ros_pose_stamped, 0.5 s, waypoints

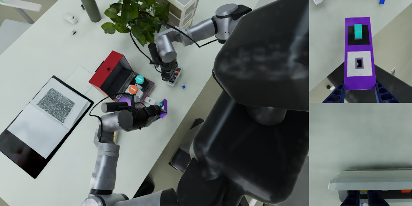R 294 -195 30, -15 -1 -99, 11 -99 0, 13. L 217 38 150, -34 -58 -74, -23 -71 66, 40. Camera 154 190 918, 15 -22 -96, -83 -56 0
right_pose: {position: {x: 0.2940, y: -0.1949, z: 0.0301}, orientation: {x: 0.996, y: 0.054, z: -0.077, w: 0.003}}
right_gripper: {position: 0.0125}
left_pose: {position: {x: 0.2167, y: 0.0377, z: 0.1498}, orientation: {x: 0.918, y: -0.169, z: -0.121, w: 0.339}}
left_gripper: {position: 0.0400}

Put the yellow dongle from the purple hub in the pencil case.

right_pose: {position: {x: 0.2920, y: -0.1979, z: 0.0224}, orientation: {x: 0.996, y: 0.054, z: -0.077, w: 0.003}}
right_gripper: {position: 0.0000}
left_pose: {position: {x: 0.2168, y: 0.0378, z: 0.1497}, orientation: {x: 0.918, y: -0.169, z: -0.121, w: 0.339}}
left_gripper: {position: 0.0000}
